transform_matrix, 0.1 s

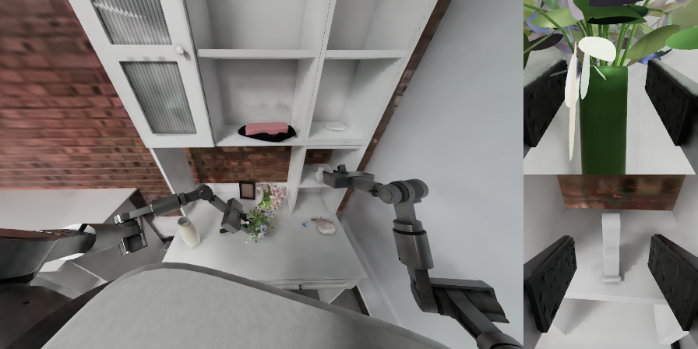R 713 -172 367, 85 32 -42, 35 -94 0, 47. L 506 205 65, 13 -57 -81, -97 -23 0, 52. Base. Head 14 37. Camera 54 14 803, 77 20 -60, 25 -97 0
right matrix: 0.392 0.352 0.850 0.713 0.149 -0.936 0.320 -0.172 0.908 0.001 -0.419 0.367; gripper: 0.047
left matrix: 0.186 -0.974 0.129 0.506 -0.791 -0.226 -0.568 0.205 0.583 0.004 -0.813 0.065; gripper: 0.052
base: 0.000 0.000 0.000
head: 0.251 0.648

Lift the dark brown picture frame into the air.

right matrix: 0.391 0.352 0.850 0.713 0.149 -0.936 0.320 -0.172 0.908 0.001 -0.419 0.368
left matrix: 0.186 -0.974 0.127 0.504 -0.792 -0.226 -0.568 0.230 0.582 0.005 -0.813 0.094
base: 0.000 0.000 0.001
